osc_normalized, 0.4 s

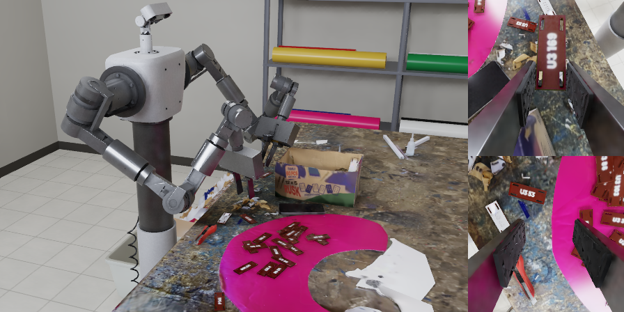R 424 -134 143, 9 22 -97, 91 -40 -1, 44. L 406 138 153, -22 -54 -81, -92 39 -2, 27. Camera 938 -1680 868, -32 88 -34, 94 34 0

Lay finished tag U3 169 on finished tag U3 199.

[0.185, -0.629, -0.137, -0.003, 0.002, -0.033, 0.06, -0.125, 0.634, 0.025, 0.004, -0.012, -0.019, 0.65]
